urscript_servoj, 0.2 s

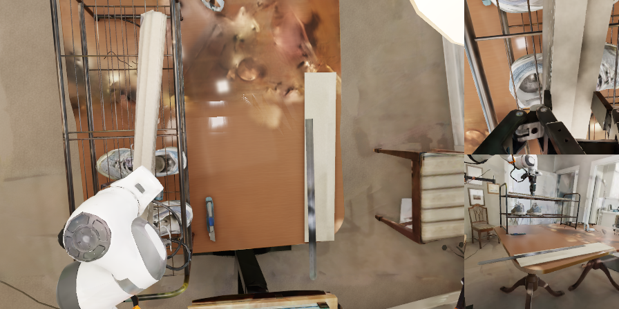R joints 40 45 -13 -49 7 95 34, 647 404 342, 4 -2 -100, 9 100 -2, 47. Camera 792 244 1122, -9 -9 -99, 0 -100 9
servoj([0.6915, 0.7843, -0.2319, -0.8587, 0.1165, 1.6580, 0.5974])
rq_move(119)

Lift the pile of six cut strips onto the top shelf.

servoj([0.6906, 0.7744, -0.2294, -0.8893, 0.1225, 1.6872, 0.5939])
rq_move(66)
